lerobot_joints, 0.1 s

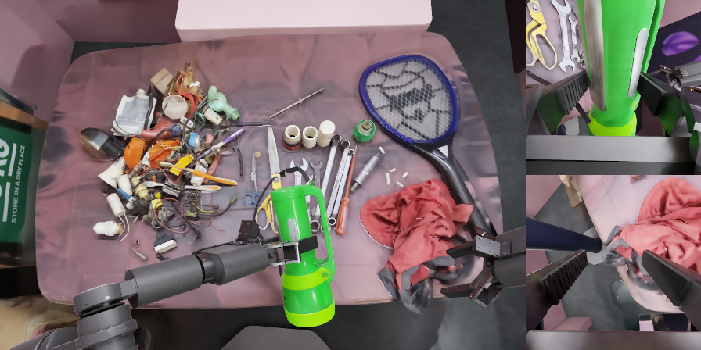R joints -45 65 79 -71 57 123 -49, 498 -310 125, -23 40 -89, 87 -33 -37, 74. L joints -123 -87 144 -106 -34 71 -70, 534 -30 180, 28 -70 -66, -5 -69 72, 61. Camera 493 -10 806, 25 8 -97, 7 -100 -7
{"right_j1.pos": -44.8, "right_j2.pos": 65.0, "right_j3.pos": 78.7, "right_j4.pos": -71.2, "right_j5.pos": 57.3, "right_j6.pos": 123.5, "right_j7.pos": -49.4, "right_grip.pos": 99, "left_j1.pos": -122.6, "left_j2.pos": -87.1, "left_j3.pos": 144.0, "left_j4.pos": -105.9, "left_j5.pos": -33.7, "left_j6.pos": 71.1, "left_j7.pos": -70.3, "left_grip.pos": 81}

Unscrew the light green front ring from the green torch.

{"right_j1.pos": -43.4, "right_j2.pos": 66.2, "right_j3.pos": 77.7, "right_j4.pos": -65.5, "right_j5.pos": 58.7, "right_j6.pos": 121.7, "right_j7.pos": -59.5, "right_grip.pos": 99, "left_j1.pos": -121.5, "left_j2.pos": -85.5, "left_j3.pos": 145.1, "left_j4.pos": -105.3, "left_j5.pos": -34.8, "left_j6.pos": 64.0, "left_j7.pos": -59.3, "left_grip.pos": 28}
